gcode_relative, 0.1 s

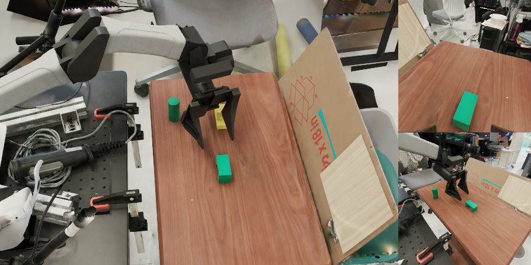R 547 27 57, 31 -88 -35, -93 -36 7, 74. Camera 452 -809 1009, 4 67 -74, 100 -6 0

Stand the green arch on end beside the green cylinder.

G91 G1 X3.7 Y-7.6 Z-3.3 A0.4 B-1.0 C-0.8 S73.8
